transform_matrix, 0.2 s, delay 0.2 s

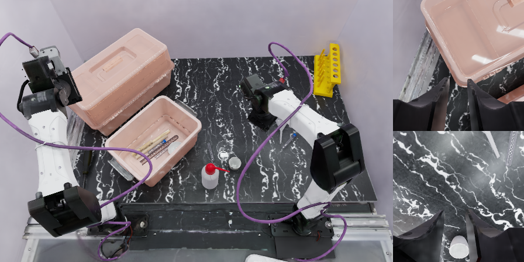R 324 -192 123, 35 -31 -89, -68 -74 -1, 28. L 336 426 297, 76 27 -59, 34 -94 1, 26. Camera -176 11 941, 50 3 -86, 1 -100 -3
right matrix: 0.649 -0.676 0.350 0.324 -0.603 -0.737 -0.306 -0.192 0.465 -0.012 -0.885 0.123; gripper: 0.028
left matrix: 0.555 0.345 0.757 0.336 0.213 -0.939 0.271 0.426 0.804 0.010 -0.594 0.297; gripper: 0.026

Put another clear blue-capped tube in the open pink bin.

right matrix: 0.620 -0.684 0.385 0.321 -0.596 -0.729 -0.337 -0.251 0.511 -0.021 -0.859 0.106; gripper: 0.029
left matrix: 0.556 0.344 0.756 0.336 0.213 -0.939 0.271 0.426 0.803 0.010 -0.596 0.297
